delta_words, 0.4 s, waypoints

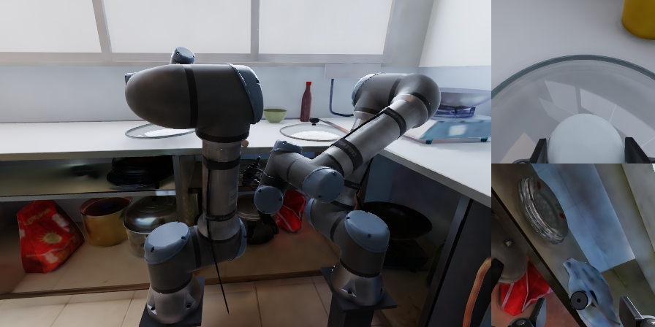R 106 380 862, 15 22 96, 47 -88 13, 70. L -350 187 1057, -45 77 45, 71 0 71, 73. Camera 935, 0 35 94, 100 0 0

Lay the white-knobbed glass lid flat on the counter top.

R right 6 down 15 away 11 tipnear 2 cw 3 tipleft 2 open 1 L left 7 down 15 away 7 tipaway 0 close 40
